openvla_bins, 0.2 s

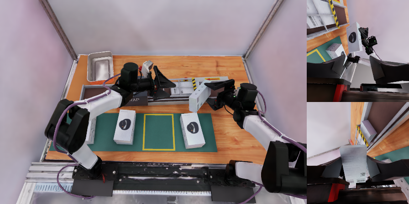R 261 -51 829, -39 -50 78, 15 80 58, 79. L 73 -55 760, 96 -11 27, 20 -44 -87, 86. Camera 855, -2 -51 -86

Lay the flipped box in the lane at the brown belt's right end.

136 125 131 115 142 131 198 112 134 127 130 116 136 255
